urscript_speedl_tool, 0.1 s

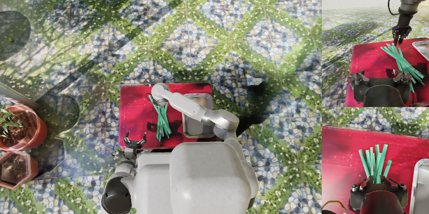R -17 1371 442, -2 99 10, 99 1 17, 19. L -153 1319 250, 11 58 80, 99 0 -13, 88. Camera 1433, -1 96 29, 100 1 0

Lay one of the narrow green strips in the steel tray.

speedl(in_tool([0.015, -0.064, 0.022, 0.03, -0.07, -0.10]), a=5) # right
rq_move(200) # right
speedl(in_tool([0.000, 0.000, 0.000, 0.00, 0.00, 0.00]), a=5) # left
rq_move(0) # left
